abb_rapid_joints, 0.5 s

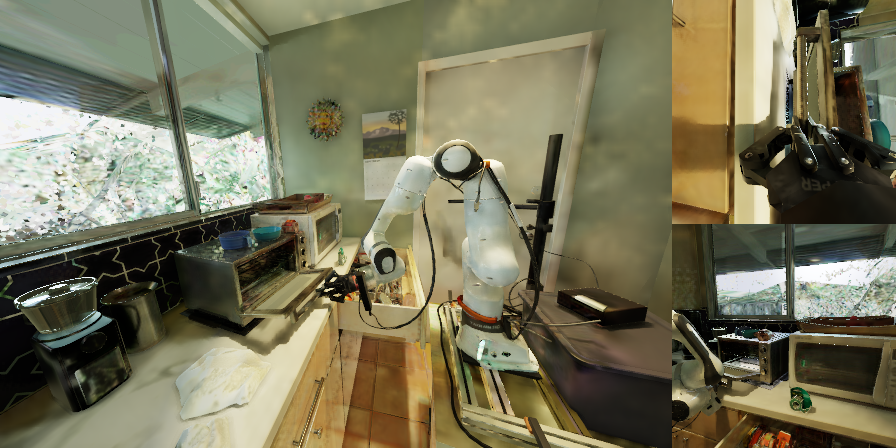R joints 2 5 -4 -153 144 120 -71, 553 96 64, 85 49 -21, 24 -1 97, 19. Camera 206 763 503, 36 -91 -22, -93 -36 -5
MoveAbsJ [2.2,4.7,-3.9,-152.8,144.1,119.5,-70.8], vmax, fine, tool0;
g_MoveTo 18.5;

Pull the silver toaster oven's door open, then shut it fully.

MoveAbsJ [3.8,-5.2,-3.6,-151.3,138.6,132.6,-59.2], vmax, fine, tool0;
g_MoveTo 0.3;
